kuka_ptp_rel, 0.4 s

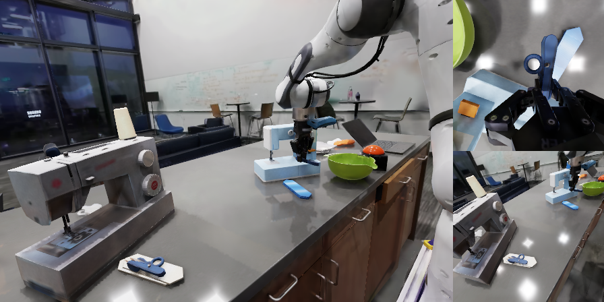R joints -8 17 -28 -111 12 126 -37, 508 -336 123, 1 1 -100, 9 100 2, 26. Camera 31 491 414, 74 -63 -25, -66 -75 -7

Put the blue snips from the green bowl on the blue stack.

PTP_REL {A1 2.05, A2 3.15, A3 1.27, A4 -2.65, A5 2.26, A6 5.43, A7 13.22}
GRIP(0.1)
